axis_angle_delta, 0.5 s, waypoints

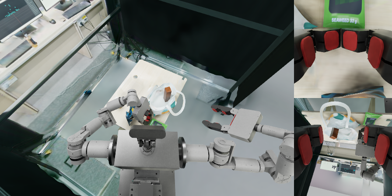R 264 -423 367, 48 54 -69, -83 54 -16, 106. L 330 4 14, -13 -26 -96, -89 45 0, 1. Camera -132 -13 1346, 47 3 -88, 4 -100 -1

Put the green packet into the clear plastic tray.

right position: 5.4 11.8 -16.9; rotation: 0.54 0.80 -0.26 63.7
left position: 0.0 0.0 0.0; gripper: 0.0
